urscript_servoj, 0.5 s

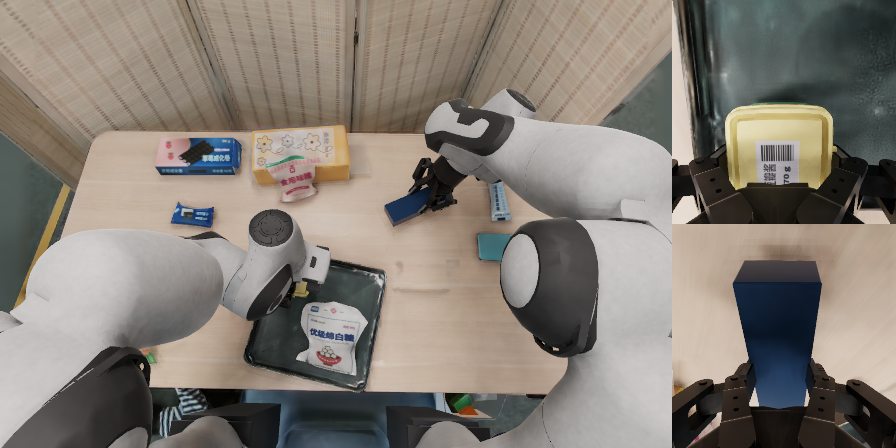R joints -11 31 7 -111 25 125 -1, 566 -213 67, -19 42 -89, -91 -42 0, 42. L joints -12 9 -10 -156 6 164 28, 362 89 42, -1 0 -100, -98 20 1, 65. Camera 144 -23 913, 39 2 -92, 2 -100 -1
servoj([-0.1911, 0.5492, 0.1284, -1.9292, 0.4317, 2.1888, -0.0249]) # right
rq_move(129) # right
servoj([-0.2179, 0.1558, -0.1796, -2.7199, 0.1080, 2.8626, 0.4899]) # left
rq_move(59) # left

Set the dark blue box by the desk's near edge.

servoj([-0.2079, 0.4712, 0.1265, -2.0599, 0.4290, 2.2228, -0.0840]) # right
rq_move(159) # right
servoj([-0.2135, 0.1266, -0.1895, -2.7341, 0.0984, 2.8549, 0.4961]) # left
rq_move(1) # left
